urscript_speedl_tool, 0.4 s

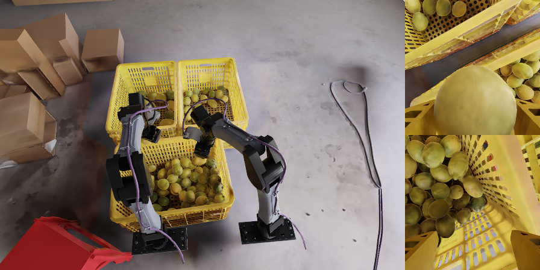R -6 872 496, -17 97 16, 33 -10 94, 72. L -248 815 520, -6 96 27, 93 15 -33, 64. Camera 1158, -1 84 54, 100 1 0

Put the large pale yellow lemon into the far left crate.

speedl(in_tool([-0.025, -0.086, 0.070, 0.10, -0.12, -0.20]), a=5) # right
rq_move(56) # right
speedl(in_tool([0.063, -0.042, 0.017, 0.01, 0.05, -0.06]), a=5) # left
rq_move(145) # left
